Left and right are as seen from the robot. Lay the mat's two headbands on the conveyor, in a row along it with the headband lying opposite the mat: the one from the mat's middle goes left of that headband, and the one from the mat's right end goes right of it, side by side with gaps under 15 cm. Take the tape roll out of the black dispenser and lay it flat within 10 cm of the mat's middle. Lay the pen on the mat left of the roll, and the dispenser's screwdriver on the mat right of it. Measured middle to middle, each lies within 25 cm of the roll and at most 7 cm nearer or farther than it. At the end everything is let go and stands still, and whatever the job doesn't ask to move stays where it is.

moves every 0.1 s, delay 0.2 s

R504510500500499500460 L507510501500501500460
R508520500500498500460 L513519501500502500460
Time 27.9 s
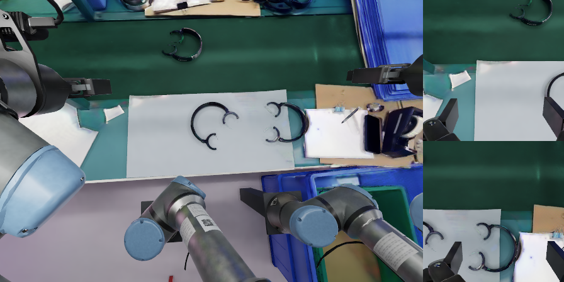C579 R592594309497587549600500507087 L435598300497589546600500507088

R516540500501492501460 L527539503502508499460
R520552500502486501471 L535550503503514499473
R526564500503479501486 L544562504504521499489
R526567501503476501495 L546562504504523499500
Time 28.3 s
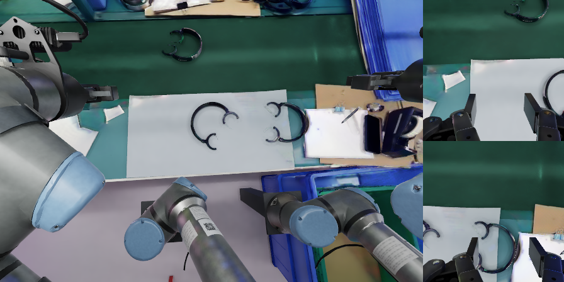C579 R595603309493587549599500513051 L441607301500588547600500501050

R528570501503475502500 L547564505505524499500
R527570500503476502500 L547564505505524499500
R526570500503477502500 L546565505504522499500
R525571501503478501500 L546566506503520499500
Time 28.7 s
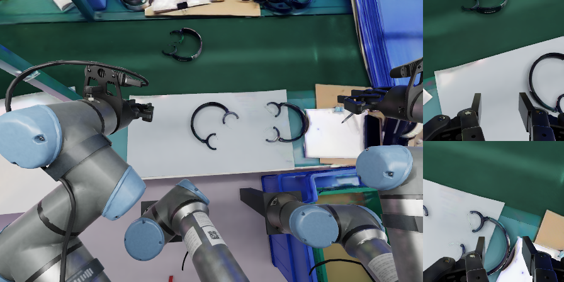C579 R606630309475584548590501544042 L459633302517585550595499470042

R520572505503479501500 L544566509503519499500
R516573507503479501500 L544567511504520499500
R505568511502486501500 L538563515503514499500
R499563513500493501500 L534560517501507499500
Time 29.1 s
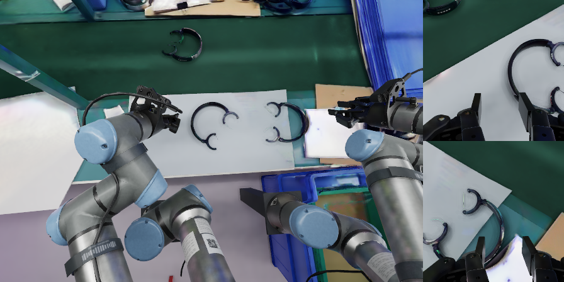C579 R613656310462582542574500567042 L475656305530583548585500447042

R492545513 L523544516
R492531510 L515532513
R494513505 L506514507
R498506502 L503507503
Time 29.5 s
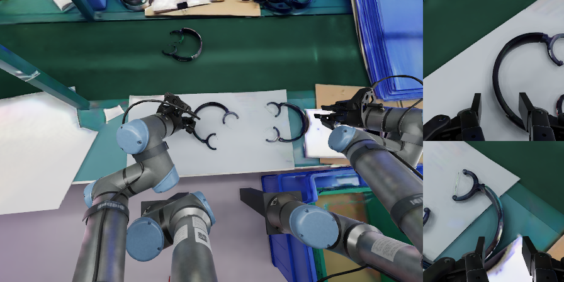C579 R612674315459582540570500571042 L485673311533582547581500442042

hold
hold
R497507504 L502507504
R493514508 L505514508
R488524514501501499500 L508525514
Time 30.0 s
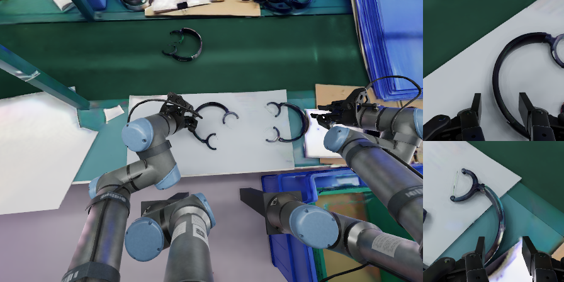C579 R611675316459582540570500571042 L485675312533582547581500442042

R485530516 L510530517
R485531516 L510530518
R486528513 L510527515
R490521510 L508520512
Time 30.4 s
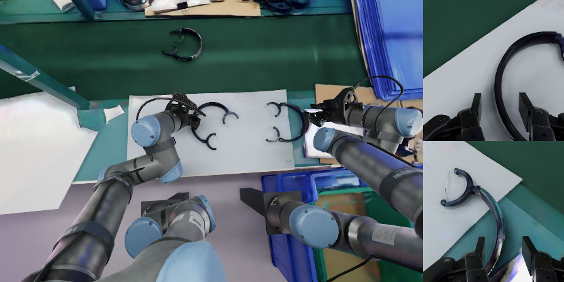C579 R606685321460582541571499571042 L489685317533582547581500442042

R491517507 L507517509
R495509504499500500460 L504509506500500500460
R497505502500500500460 L502505503500500500460
R500501501500500500460 L500500501500500500460
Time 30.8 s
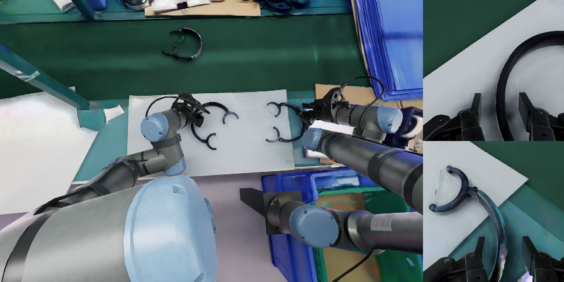C579 R603691324460582541571499571041 L491691321533582546581500442041

R500500501500500500475 L500500500500500500477
R500500500500500500487 L500500500500500500491
R500500500500500500487 L500500500500500500491
R500500500500500500487 L500500500500500500491
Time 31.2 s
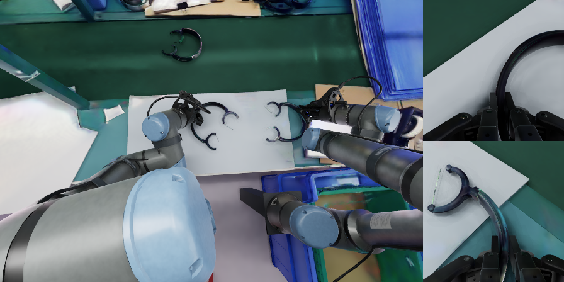C579 R603691324460582541571499571013 L491691321533582547581500442010

hold
R500492501 L499491501
R500483501 L499483501
R498469506 L495469504
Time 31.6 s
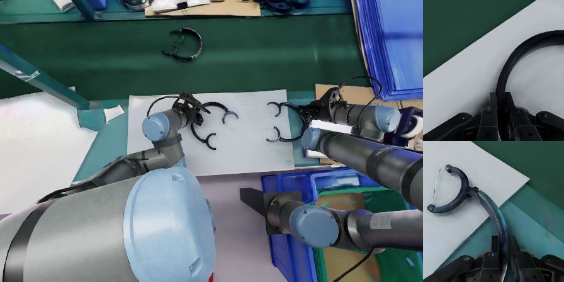C579 R603691324460582540571500571013 L491691321533582546581500442010

R496463509 L492464505
R495467511 L491467507
R496476509 L492476505
R497489505 L496489504
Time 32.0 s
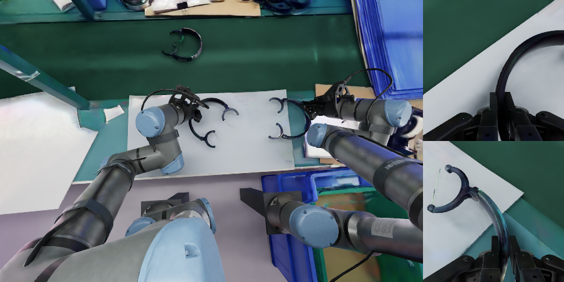C579 R602681326460582540571500571013 L490681322533582546581500442010

R499494502 L497494502
hold
hold
hold
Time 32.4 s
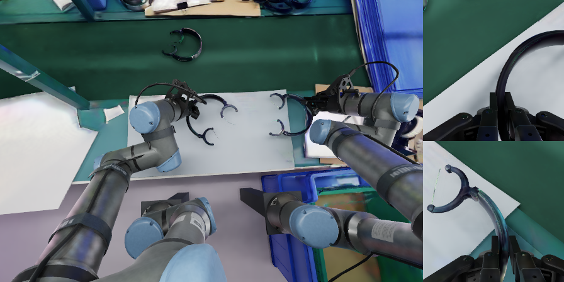C579 R602677328460582541571500571013 L488677323533582546581500442010

hold
R497500507 L491500506500499500491
R493500514 L481500512500497500491
R486500528500504500490 L464500523500485500491
R482500536500508500490 L455500528500474500491
R477500547500514500490 L448501532500462500491
R475500552500517500490 L448501531500460500491
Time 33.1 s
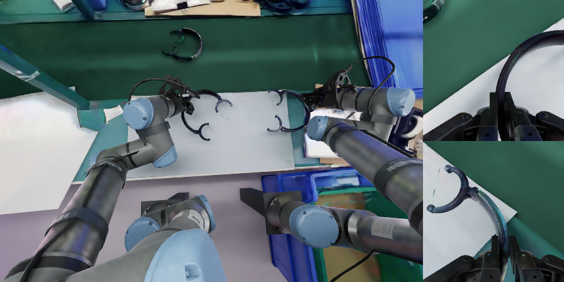C579 R599677334461582542572500569013 L480677329528582550587500450010

R473500555500519500490 L449501531500457499491
R473500555500519500490 L450501531500458499491
R473500555501519501490 L450501531500457500491
R472500555501519501490 L450501530500458500491
